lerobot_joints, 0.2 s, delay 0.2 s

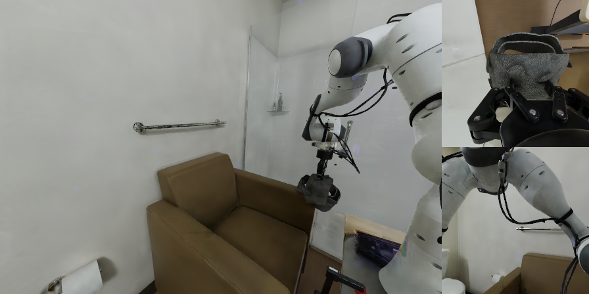R joints -35 31 -29 -119 25 141 -77, 254 -523 61, 0 2 -100, 6 100 2, 66. Camera 194 455 396, 64 -74 -21, -75 -66 2
{"j1.pos": -35.2, "j2.pos": 30.8, "j3.pos": -28.8, "j4.pos": -118.8, "j5.pos": 25.2, "j6.pos": 141.4, "j7.pos": -76.8, "grip.pos": 75}

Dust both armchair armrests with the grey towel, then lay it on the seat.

{"j1.pos": -36.9, "j2.pos": 33.5, "j3.pos": -26.8, "j4.pos": -118.7, "j5.pos": 27.1, "j6.pos": 144.3, "j7.pos": -79.7, "grip.pos": 33}
